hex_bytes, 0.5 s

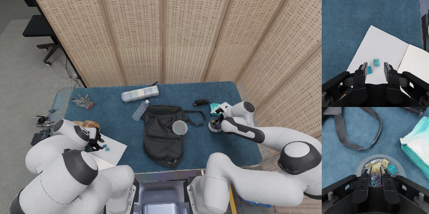R 393 1096 521, -26 95 17, 77 9 63, 17. L -382 1046 341, 34 94 2, 5 0 -100, 34. Camera 1160, 0 86 51, 100 0 0

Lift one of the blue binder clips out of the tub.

8127EA8C08547F270FEB58008008008008008009A6
